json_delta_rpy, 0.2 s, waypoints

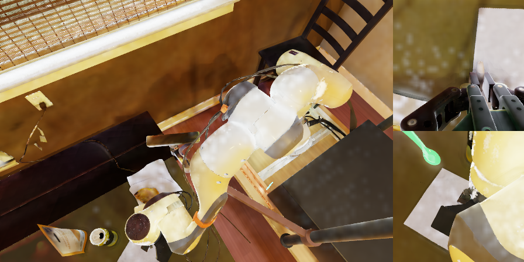R 705 74 15, 0 -1 -100, 88 47 -1, 9. Camera 607 214 1040, -25 -38 -89, -83 56 0

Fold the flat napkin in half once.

{"arm": {"position": {"x": -3.4, "y": -1.0, "z": 17.2}, "rotation": {"roll": 0.8, "pitch": 0.0, "yaw": -0.9}, "grip": 0.01}}
